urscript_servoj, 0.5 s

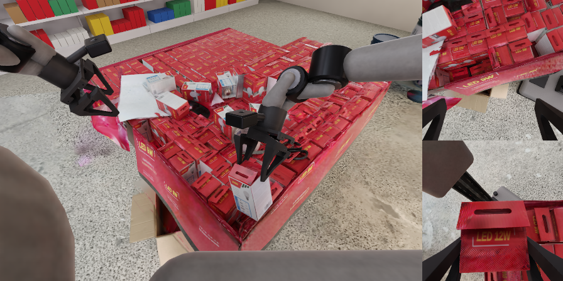R joints -86 42 -91 -100 41 -1 -82, 320 -21 142, -65 32 -69, 68 65 -33, 55. L joints -69 87 -62 -106 45 20 -59, 471 298 213, 25 -52 -82, -90 -43 -1, 89. Torso joints 709. Base. Camera 68 61 500, 69 1 -73, 0 -100 -1
servoj([-1.4988, 0.7361, -1.5821, -1.7449, 0.7202, -0.0223, -1.4253]) # right
rq_move(98) # right
servoj([-1.2042, 1.5148, -1.0739, -1.8460, 0.7786, 0.3414, -1.0355]) # left
rq_move(3) # left
set_torso([0.709])
set_base([0.000, 0.000, 0.0000])

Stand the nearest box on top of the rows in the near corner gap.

servoj([-1.4801, 0.7306, -1.5872, -1.7336, 0.7081, -0.0366, -1.4178]) # right
rq_move(103) # right
set_base([0.000, 0.000, 0.0001])
